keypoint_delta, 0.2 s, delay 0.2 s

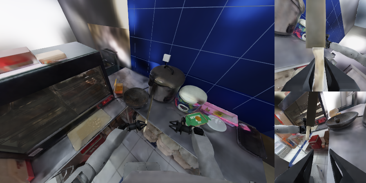R 309 731 275, -91 16 39, 42 38 83, 44. L 73 726 276, 98 -11 16, 7 -57 -82, 26. Base. Camera 892, 0 72 69, 100 0 0

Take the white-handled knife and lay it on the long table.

R474515505496475480488479495 L547506528493487489504454448 B500500500
